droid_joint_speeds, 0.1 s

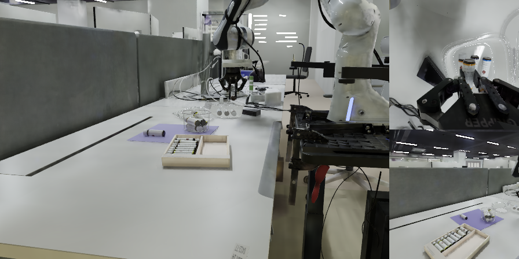R joints -25 40 -21 -105 20 141 18, 447 -461 93, -2 -2 -100, 97 23 -2, 23. Camera 228 1377 306, 21 -96 -20, -98 -21 0

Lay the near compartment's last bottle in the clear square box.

[0.00, 0.10, 0.01, 0.02, 0.02, 0.08, 0.02, 1.00]
